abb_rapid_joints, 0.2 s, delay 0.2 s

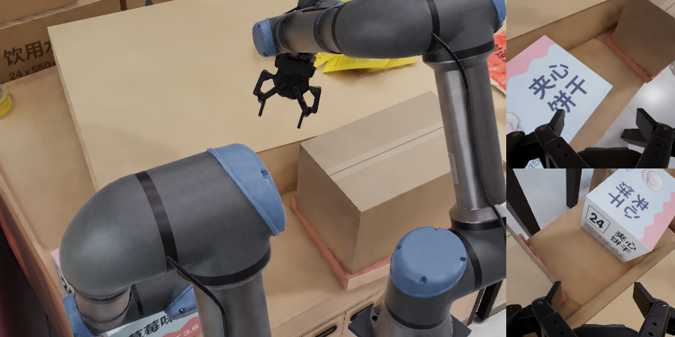R joints -107 -122 -92 -75 116 -149, 541 -452 151, -15 51 -85, 82 55 18, 87. L joints -107 -107 -138 1 65 30, 391 -106 149, 25 -53 -81, -83 -55 10, 88. Camera -373 455 1311, 52 -47 -71, -67 -74 0
T_ROB_R: MoveAbsJ [-106.5,-122.3,-92.1,-75.1,116.5,-148.9], vmax, fine, tool0;
T_ROB_R: g_MoveTo 87.2;
T_ROB_L: MoveAbsJ [-107.5,-107.2,-137.6,1.1,64.8,30.1], vmax, fine, tool0;
T_ROB_L: g_MoveTo 87.6;

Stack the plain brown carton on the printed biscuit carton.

T_ROB_R: MoveAbsJ [-108.9,-122.8,-90.4,-77.8,115.2,-151.2], vmax, fine, tool0;
T_ROB_R: g_MoveTo 87.1;
T_ROB_L: MoveAbsJ [-111.9,-108.4,-136.0,2.7,67.4,26.1], vmax, fine, tool0;
